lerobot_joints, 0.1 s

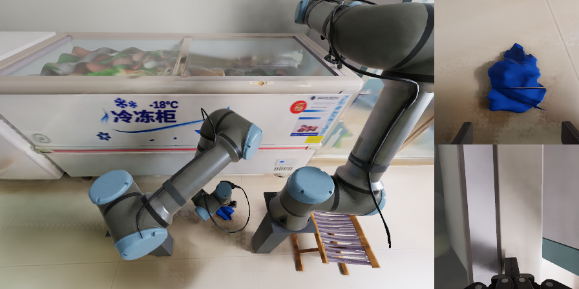R joints -98 -109 -74 -84 61 -8, 600 -647 868, 0 -50 -87, 0 -87 50, 0. L joints -139 -168 -126 35 97 -31, 186 -70 201, 23 -7 -97, -31 -95 0, 88. Camera -263 -4 1220, 68 -2 -73, -2 -100 1
{"right_j1.pos": -97.7, "right_j2.pos": -108.7, "right_j3.pos": -74.3, "right_j4.pos": -84.3, "right_j5.pos": 60.9, "right_j6.pos": -8.0, "right_grip.pos": 0, "left_j1.pos": -139.3, "left_j2.pos": -168.0, "left_j3.pos": -126.2, "left_j4.pos": 34.5, "left_j5.pos": 97.4, "left_j6.pos": -31.0, "left_grip.pos": 100}

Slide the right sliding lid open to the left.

{"right_j1.pos": -97.4, "right_j2.pos": -108.5, "right_j3.pos": -75.0, "right_j4.pos": -84.0, "right_j5.pos": 60.8, "right_j6.pos": -7.7, "right_grip.pos": 0, "left_j1.pos": -139.3, "left_j2.pos": -168.0, "left_j3.pos": -126.2, "left_j4.pos": 34.5, "left_j5.pos": 97.4, "left_j6.pos": -31.0, "left_grip.pos": 100}
